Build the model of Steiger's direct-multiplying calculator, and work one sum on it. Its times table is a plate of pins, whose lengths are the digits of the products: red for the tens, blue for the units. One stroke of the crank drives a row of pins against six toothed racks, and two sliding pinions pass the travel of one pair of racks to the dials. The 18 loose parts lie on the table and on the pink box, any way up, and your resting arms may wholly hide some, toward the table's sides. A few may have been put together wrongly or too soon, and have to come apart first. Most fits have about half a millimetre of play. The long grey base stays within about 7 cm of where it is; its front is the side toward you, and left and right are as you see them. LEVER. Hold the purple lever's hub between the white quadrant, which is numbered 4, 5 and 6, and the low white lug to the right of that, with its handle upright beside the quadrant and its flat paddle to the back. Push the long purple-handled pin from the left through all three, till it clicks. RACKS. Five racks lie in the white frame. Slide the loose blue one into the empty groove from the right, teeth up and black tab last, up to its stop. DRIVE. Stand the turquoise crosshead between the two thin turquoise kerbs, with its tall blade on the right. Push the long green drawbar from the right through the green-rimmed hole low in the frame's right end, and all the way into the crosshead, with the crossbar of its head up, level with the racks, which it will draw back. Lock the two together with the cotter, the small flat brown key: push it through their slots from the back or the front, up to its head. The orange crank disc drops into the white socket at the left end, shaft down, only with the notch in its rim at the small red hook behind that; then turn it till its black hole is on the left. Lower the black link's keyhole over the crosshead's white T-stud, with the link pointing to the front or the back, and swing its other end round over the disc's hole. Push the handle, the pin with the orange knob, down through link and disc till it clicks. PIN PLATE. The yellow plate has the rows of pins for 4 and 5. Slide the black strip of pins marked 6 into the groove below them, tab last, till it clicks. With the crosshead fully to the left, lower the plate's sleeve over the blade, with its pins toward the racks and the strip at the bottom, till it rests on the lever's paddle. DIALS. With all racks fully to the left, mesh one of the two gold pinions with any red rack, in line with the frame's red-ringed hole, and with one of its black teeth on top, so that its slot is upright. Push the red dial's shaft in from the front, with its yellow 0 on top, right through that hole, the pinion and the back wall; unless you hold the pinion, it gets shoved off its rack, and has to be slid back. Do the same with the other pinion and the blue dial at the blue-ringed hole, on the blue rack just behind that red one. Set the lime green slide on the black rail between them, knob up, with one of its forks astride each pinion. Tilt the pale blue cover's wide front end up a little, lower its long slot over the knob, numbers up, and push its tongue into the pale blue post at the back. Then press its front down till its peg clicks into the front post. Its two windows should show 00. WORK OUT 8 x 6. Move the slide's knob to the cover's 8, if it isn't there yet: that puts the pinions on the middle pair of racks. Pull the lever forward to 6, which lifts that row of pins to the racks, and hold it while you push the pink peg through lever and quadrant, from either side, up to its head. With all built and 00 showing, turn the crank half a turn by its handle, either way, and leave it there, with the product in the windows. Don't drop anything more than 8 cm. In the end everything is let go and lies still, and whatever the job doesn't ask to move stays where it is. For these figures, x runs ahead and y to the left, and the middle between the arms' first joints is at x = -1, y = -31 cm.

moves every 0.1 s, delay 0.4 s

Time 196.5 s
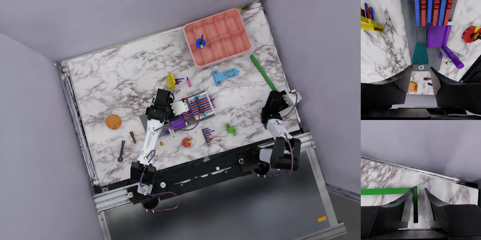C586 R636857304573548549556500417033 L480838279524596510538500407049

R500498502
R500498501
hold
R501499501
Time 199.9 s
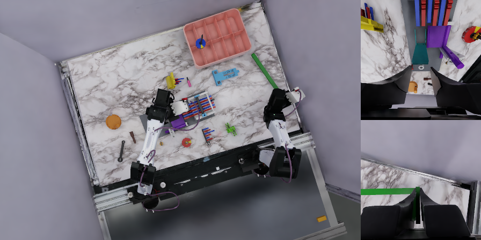C586 R636848305572549549556499417009 L480838279524596510538500407049

hold
hold
hold
hold
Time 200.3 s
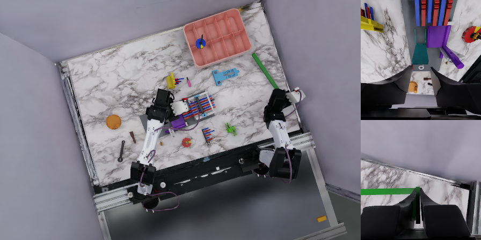C586 R636847305573548549556500417009 L480838279524596510538500407049

R495502490498501501492 L497494494498500501500
R489504480495502501492 L493488489
R481495470493501501492 L498474490501497499500
R474489463491500500492 L504460495505494497500
R477472471490497501492 L528452513512491493500
R483457482489495501492 L549448529518489490500
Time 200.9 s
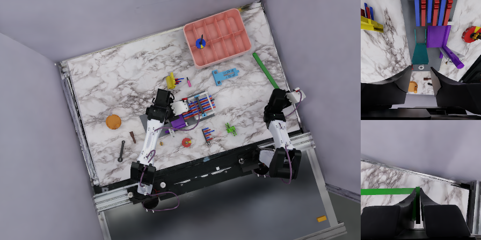C586 R636847305573548548555501416009 L480838279524597509538500407049

R483446502488485505492 L565460535519489487500
R477444514487474508492 L574474535517491486500
R466464528486460510492 L569491531514492486500
R460482537485449510492 L562501530511492486500
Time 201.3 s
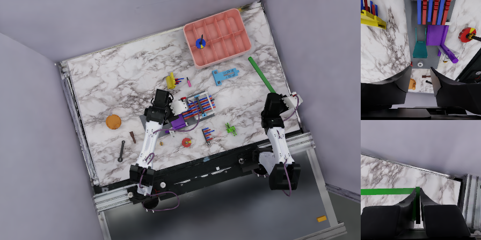C586 R629836298572550549557500418009 L482829281526595517544504410049

R457501543487443508492 L554506525509493487500
R455509547490439505492 L549508520508494488500
R455507549497438503492 L543510514506495490500
R455498552505437501492 L537512509504496492500
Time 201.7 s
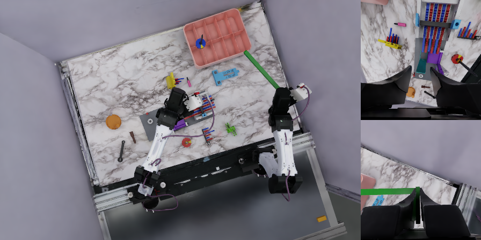C586 R625815306559553561571503429009 L500823287534589530549511413049

R459492556515438498492 L529512506502498494500
R462490558521439496492 L522512504501499496500
R470505554524445495492 L515510503
R477519551525451494492 L512509502
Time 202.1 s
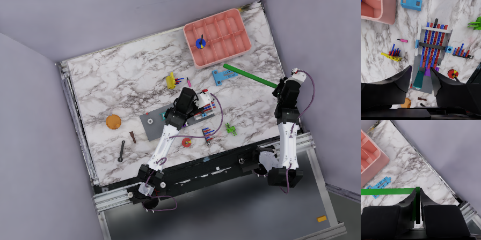C586 R617817317523564574595502469009 L512824292541583538554512416049

R483537537520465496492 L510508502
R487555521513477497492 L510508502
R486560506507485499492 L510508501
R488555500505490500492 L509508501
